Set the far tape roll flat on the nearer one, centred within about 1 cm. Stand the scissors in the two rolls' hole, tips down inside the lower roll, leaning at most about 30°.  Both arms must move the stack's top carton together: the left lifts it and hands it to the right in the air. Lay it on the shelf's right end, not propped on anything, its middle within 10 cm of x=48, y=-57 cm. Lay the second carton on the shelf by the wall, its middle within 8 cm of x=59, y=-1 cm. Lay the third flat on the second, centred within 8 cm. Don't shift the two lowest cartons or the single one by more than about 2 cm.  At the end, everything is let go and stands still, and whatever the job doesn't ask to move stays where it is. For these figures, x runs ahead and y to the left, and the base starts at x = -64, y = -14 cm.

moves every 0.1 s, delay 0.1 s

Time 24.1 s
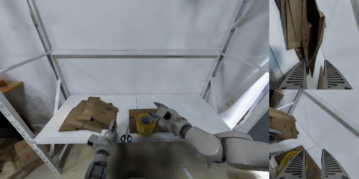C532 R525609372462531587563439548054e626565252 L459657383501524597533408522050e439607223 E500533

L501500501500500500460
L501499501501500501469
L501499500500500501469
L500500500500500500469
L500492500
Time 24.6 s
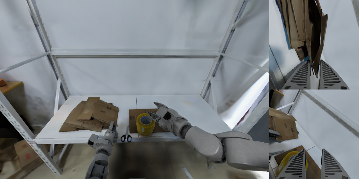C532 R525609372462531587563439548054e626565252 L459658384500524597533408523031e439607223 E500533

L500487500
L503474500500503499490
L506466500499505499490
L512465502498511497490
L519470503498516494490
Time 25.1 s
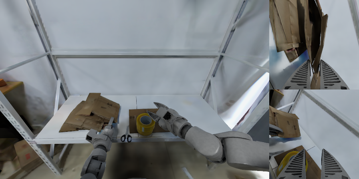C532 R525609372462531587563439548054e626565252 L461647384506525597532408522031e435606222 E500533

L522471503498519495490
L523472504498520495490
L523471505498519495490
L523471505498519495490
L522470505498519495490
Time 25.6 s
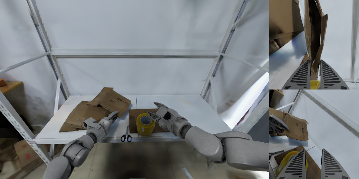C532 R525609372462531587563439548054e626565252 L472634386539527588527405518031e419603228 E500533

L520473505498519496490
L520473506498519496490
L518472507498518495490
L517471507498518495490
L519472506498518495490
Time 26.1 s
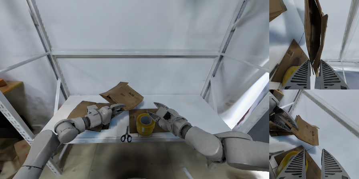C532 R525609372462531587563439548054e626565252 L483620387568525569522403514031e407597248 E500533

L516473507499517496490
L513474508499516496490
L508479507499511497490
L503482507500506498490
L502491503
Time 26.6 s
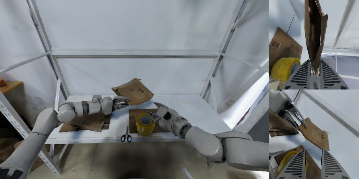C532 R525609372462531587563439548054e626565252 L491610389585522548518402512031e402587270 E500533

L500497502
hold
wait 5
Re500500500
R498500501501499499500e499502500
R496501502503498497500e498505499
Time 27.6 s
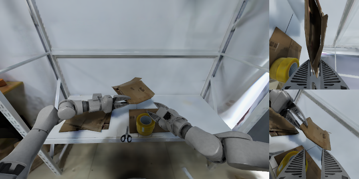C532 R525609372462530588563439548054e626566252 L492609390586521547518402512031e402585273 E500533

R494503502504497496500e496508499
R492505502505497495500e495511499
R491506502506497494500e494513499
R490505503506496493500e492515498
R489505503507496493500e491517497
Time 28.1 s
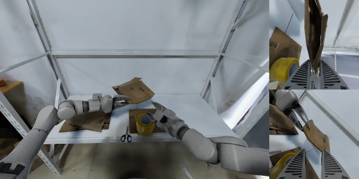C532 R521609373460525588554429545054e624570251 L492609390586521547518402512031e402585273 E500533

R488507502508496492500e490518497
R487508500508496491500e489519497
R487507501508497490500e488519496
R487508499508498490500e487520496
R487507499509498491500e486519495
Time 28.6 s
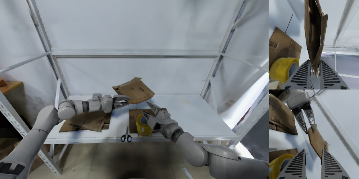C532 R515610374457517589538414535054e619579250 L492609390586521547518402512031e402585273 E500533

R487506499509498491500e486518494
R488505498508499490500e486518494
R488504497508499491500e486517493
R488503496508500492500e486516493
R489503495507500492500e486514493
